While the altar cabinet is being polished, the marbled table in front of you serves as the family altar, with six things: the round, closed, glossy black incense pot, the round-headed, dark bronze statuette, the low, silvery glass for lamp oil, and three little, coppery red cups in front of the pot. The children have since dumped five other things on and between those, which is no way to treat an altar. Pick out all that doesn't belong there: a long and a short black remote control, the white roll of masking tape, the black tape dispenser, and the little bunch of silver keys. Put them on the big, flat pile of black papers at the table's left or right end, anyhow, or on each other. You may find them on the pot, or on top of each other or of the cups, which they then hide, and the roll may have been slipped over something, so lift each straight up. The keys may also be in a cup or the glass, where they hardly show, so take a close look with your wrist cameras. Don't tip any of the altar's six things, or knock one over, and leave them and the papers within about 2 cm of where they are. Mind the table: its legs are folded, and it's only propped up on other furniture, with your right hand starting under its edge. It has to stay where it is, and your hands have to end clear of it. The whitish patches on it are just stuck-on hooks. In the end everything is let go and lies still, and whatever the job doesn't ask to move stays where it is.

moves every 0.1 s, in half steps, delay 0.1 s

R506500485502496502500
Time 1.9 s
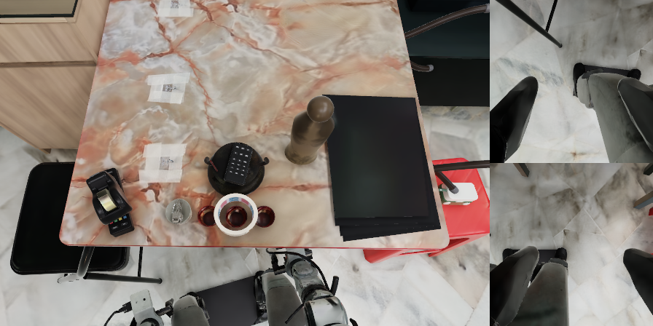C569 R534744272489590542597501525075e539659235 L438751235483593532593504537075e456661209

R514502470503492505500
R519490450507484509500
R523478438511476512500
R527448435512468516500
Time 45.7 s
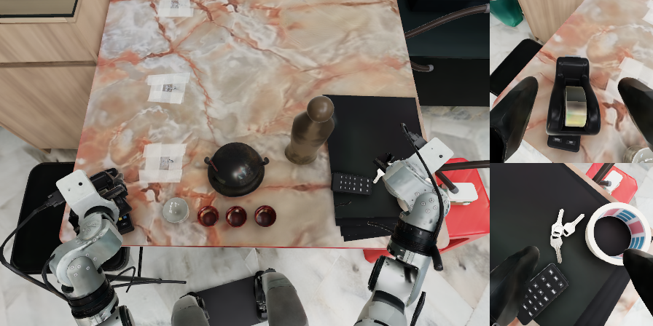C569 R587663303540586532563499422074e564639249 L425662297460565564584498554075e445648230

L488560511
L488554511
L491540509
L491530505
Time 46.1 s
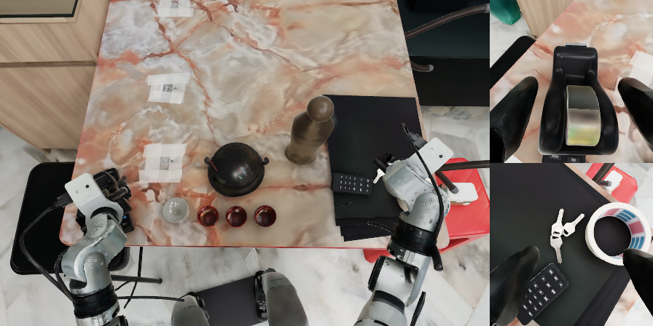C569 R587663303540586532563499422074e564639249 L424671299461565565584498554075e444649227

L494520499
L494514497
L495508495498498502460
L495508495498498502460
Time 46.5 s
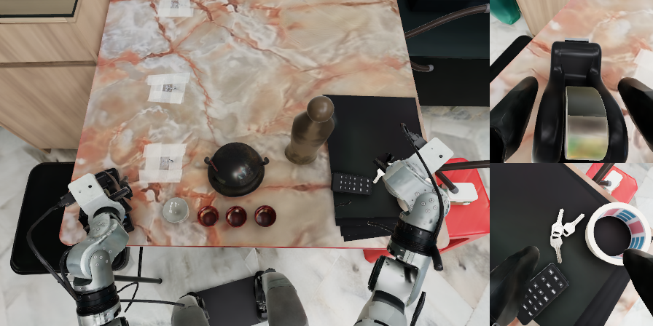C569 R587663303540586532563499422074e564639249 L423674300460565565584498554068e444649226

L495506495498498502460
L496508497498500500460
L498508498498500500460
L498508498498500500460
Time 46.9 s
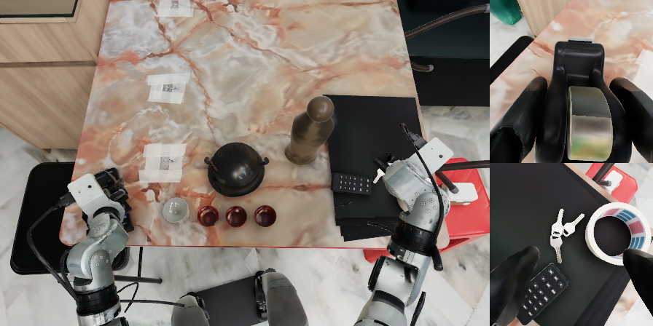C569 R587663303540586532563499422074e564639249 L423674300460565565584498554058e444649226

L499498496
L499490496
L501472496
L498456498
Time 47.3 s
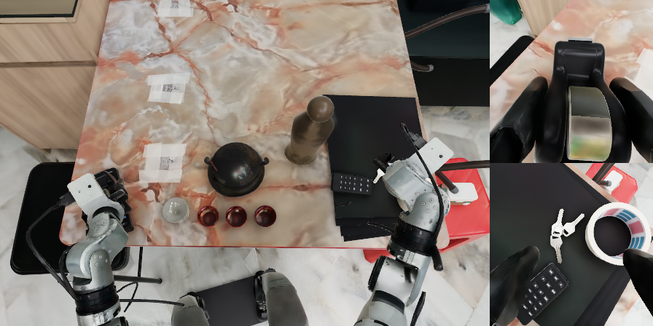C569 R587663303540586532563499422074e564639249 L423674299460566563584500554057e444649226

L497450504
L498444512508498499490
L500454514510498499490
L500466512510500501490
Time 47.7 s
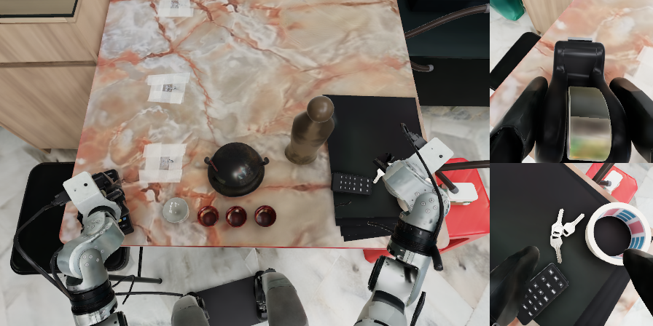C569 R587663303540586532563499422074e564639249 L423671298460569561584502554057e444648228

L499472510510500501490
L498472512510500501490
L498474512508500501490
L496476512508500501490
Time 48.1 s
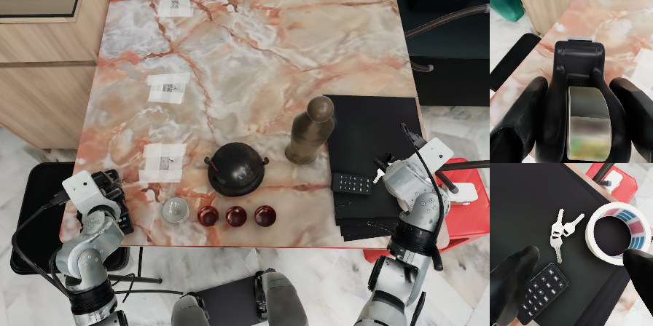C569 R587663303540586532563499422074e564639249 L423670298460568561584501554057e444647229

L497480510508500499490
L497486506506498499490
L501490504
L502494502
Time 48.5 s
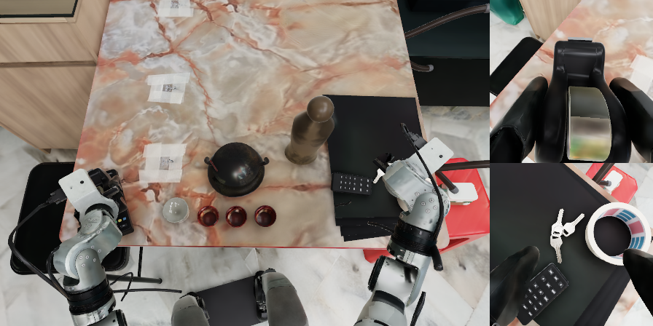C569 R587663303540586532563499422074e564639249 L422668299460567563584500554057e444647229

hold
hold
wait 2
L516494504500514502490
L531488508502528502490
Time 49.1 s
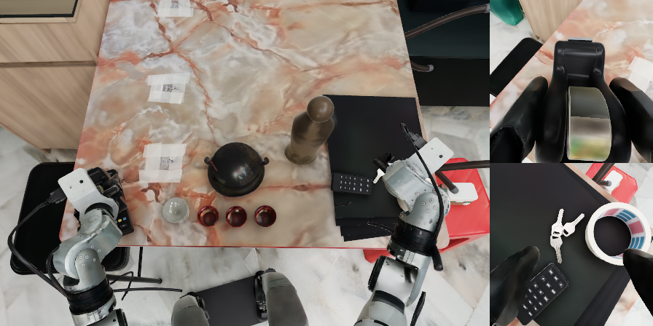C569 R587663303540586532563499422074e564639249 L423667300460566564584499554057e443647229

L564490507502548502490
L590498504500562502490
L612506493498572500490
L619508484496574499490
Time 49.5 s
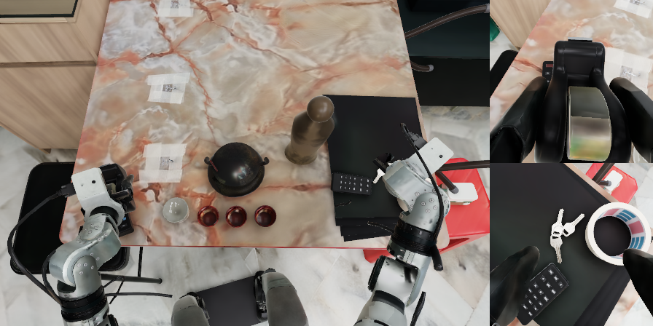C569 R587663303540586532563499422074e564639249 L433664301479564574596500528057e440646227

L627506473496574497490
L630504465496572497490
L631500459496570497490
L629496455497568495490e482478500
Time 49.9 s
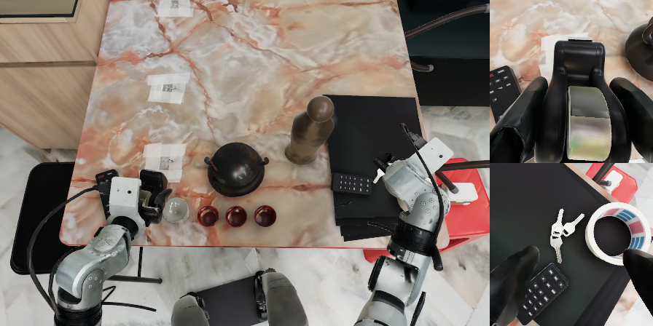C569 R587663303540586532563499422074e564639249 L455664296513565575599500483057e436643224

L629486457497566495490e488474513
L628478461499564494490
L637472474499560492490
L633474484499554492490
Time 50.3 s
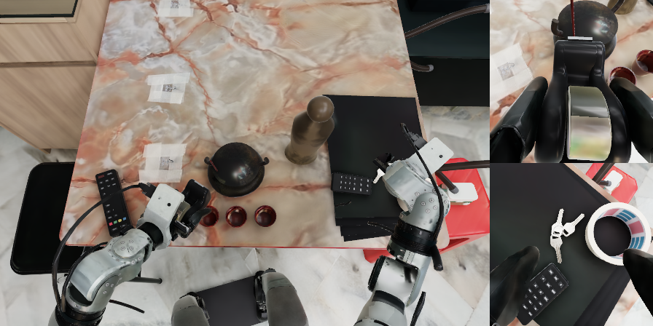C569 R587663303540586532563499422074e564639249 L478660289543565563583499444057e435639228

L633486500497544495490
L625504515496536499490
L626518525494528501490
L621526531496522501490
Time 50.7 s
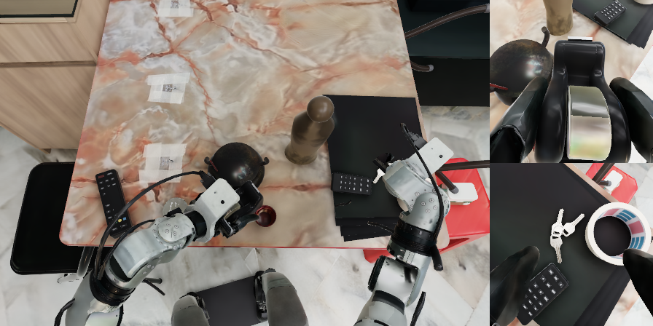C569 R587663303540586532563499422074e564639249 L504656288562563546561498421057e445635239

L618532534496518501490
L616532534497516504490
L604544534497512504490
L590556532500508502490
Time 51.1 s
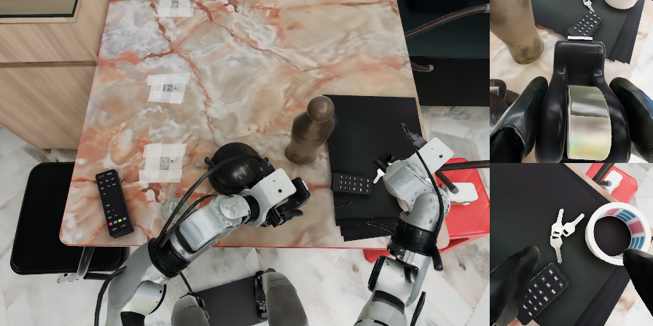C569 R587663303540586532563499422074e564639249 L528660291568565535547498412057e461631248

L555574530500502502490
L529582526500500500490
L505576519
L496568512
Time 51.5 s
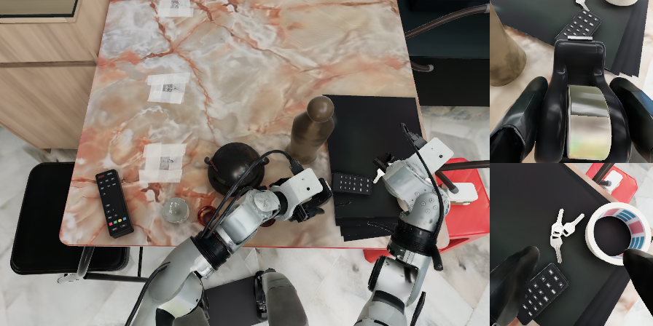C569 R587663303540586532563499422074e564639249 L539671295569565532544498410057e475630248

L494550503
L496540499
L500524498
L503514496
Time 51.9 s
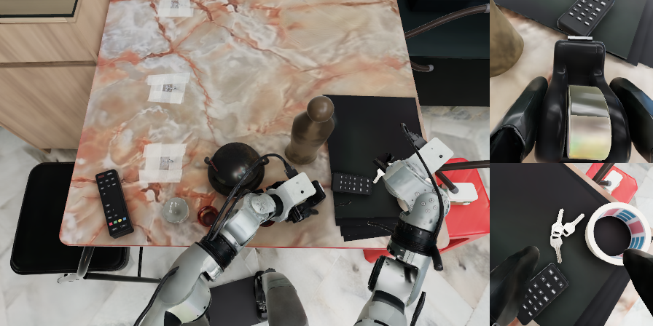C569 R587663303540586532563499422074e564639249 L538679296568565533545499411057e478633246

L501508496
L503508494
L503508494498500500518
L505508495498500500518
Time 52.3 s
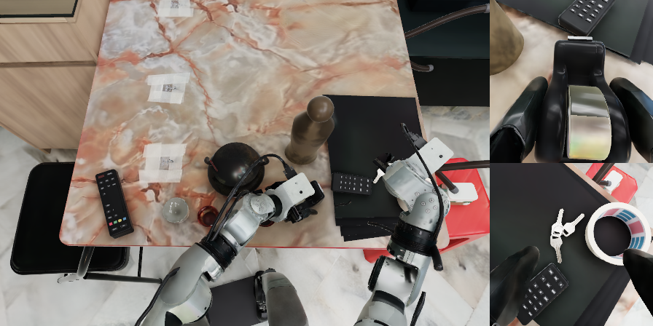C569 R587663303540586532563499422074e564639249 L538680296568565533545499411058e478633246

L503508496498500502515
L492512499495498503500
L490510499
L494508499
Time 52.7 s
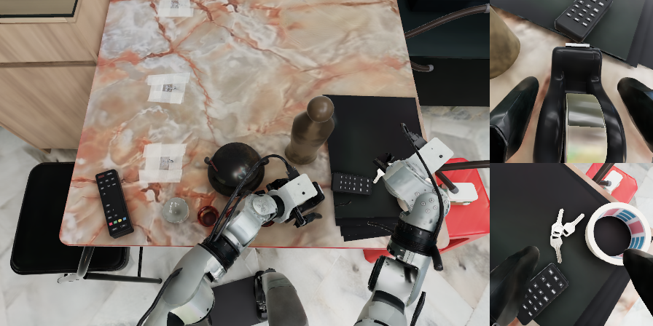C569 R587663303540586532563499422074e564639249 L539680296569564533544498410074e479633246

L498504498
hold
hold
hold
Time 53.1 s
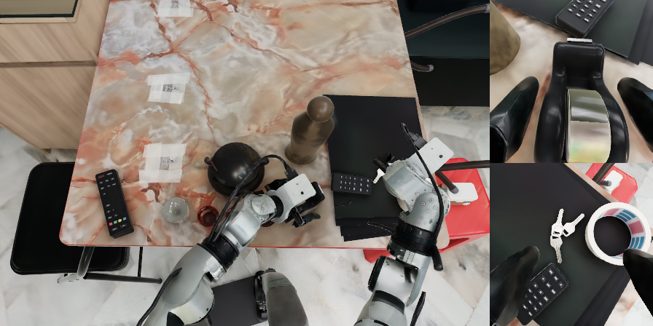C569 R587663303540586532563499422074e564639249 L539680296568565533545498411074e479633246

hold
R497506508501488496500 L498480500
R496514514499476492500 L496462499500498498500
R491524519496458485500 L487432492500498498493
R489528521492448483500 L484410482500500498493
R483528518491438481500 L457408472500498498500
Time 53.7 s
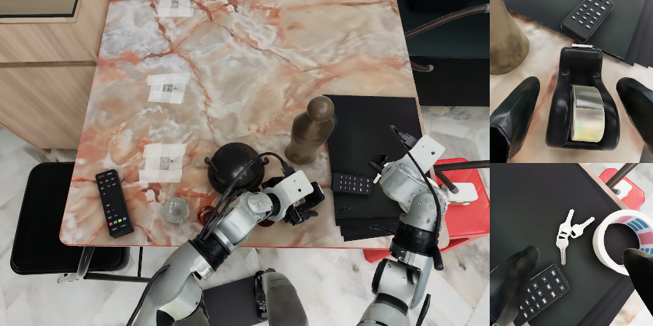C569 R585666306538584539575496434074e566638248 L535674296567566534546499411070e472633247

R480526515489434480500 L436418465498492498500
R476520511489432480500 L403444469499482496500
R473514508486432482500 L387466470499476496500
R469510502486432482500 L369486482499466496500
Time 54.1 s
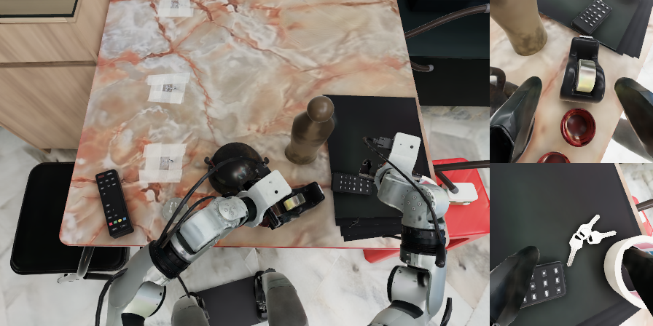C569 R582669308531583547592486465074e570634246 L523664292565567537551498414068e459633247

R468506498484432482500 L366494490499460494500
R467504491484432482500 L365506500497452494500
R467502489482432483500 L366514508497446495500
R463500487482430483500 L367514514497442495500
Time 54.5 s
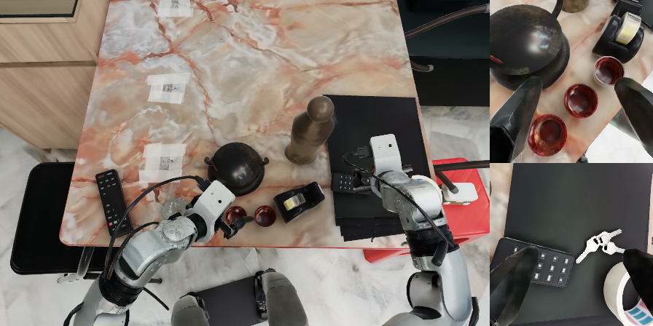C569 R576670308516585550596474513074e574626244 L495667289552568551574494433068e443640235

R466498481480430483500 L360512519498438498500
R463496479480428481500 L356506519498436500500
R463496477480426481500 L354502517498434502500
R459494474480426481500 L354502508497434504500
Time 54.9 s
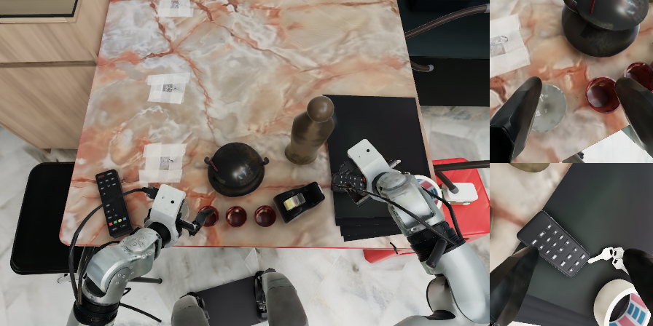C569 R568669305503590544577470556074e576617244 L471671291530570565593492465068e438645225

R459492472480426481500 L353506498495432503500
R451490473482424481500 L356502489495432505500
R449492475482424481500 L361498481493432505500
R440494478484424482500 L384502476491440505500e488496484
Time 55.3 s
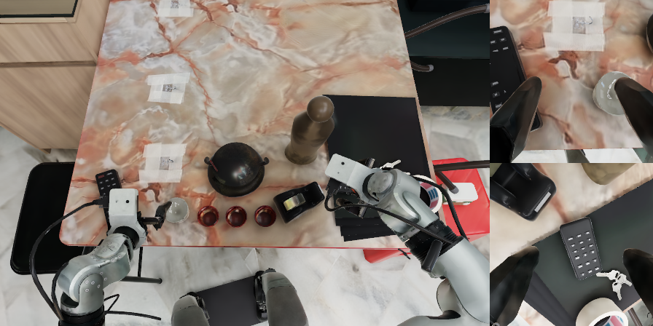C569 R559667300493595531539474588074e576613244 L446672291500573568600496505068e437647220

R438496479487424480500 L405510471490448503500e486494484
R432500483486426482500 L437516471490462499500
R429502484488428482500 L463520477491472495500
R437504489492440485500 L476510487496484497500
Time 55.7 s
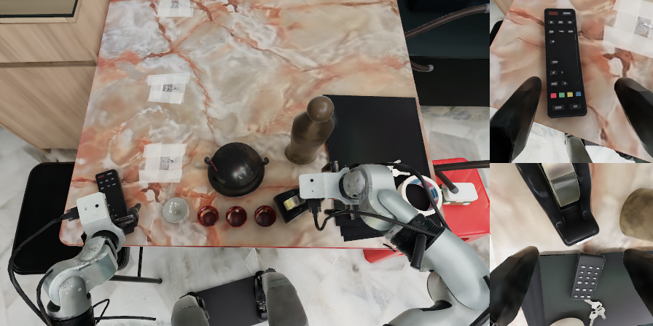C569 R545667296490598518491481598074e573613248 L431674287479577561594499533068e436647218

R446504493496450485500 L487504492498492498500
R460504499497464490500 L491500495
R472502500499472492500 L492500497
R487498504501486494500 L492500497
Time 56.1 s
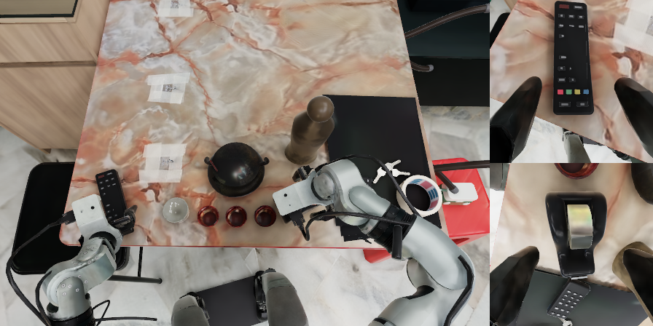C569 R536668294492599512462486592074e569616253 L430675286478578559593499537068e436647218

R497496508 L492500497
R501494508 L494500497
R501494508
R501494508
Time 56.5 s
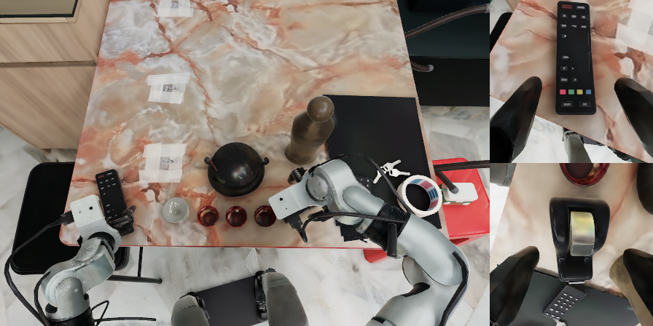C569 R534668293494599510455488589074e568616254 L429675285477578559593499538068e436647218

R501494510
R501494508
R499494506
R497496504
hold
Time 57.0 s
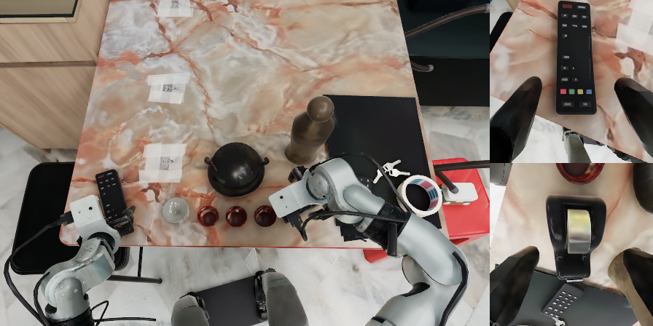C569 R534668294494599511456487589074e568616254 L429675285477578559593499538068e436647218

hold
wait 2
R505516505492502497500
R509532509487502494500
R513546508483504492500
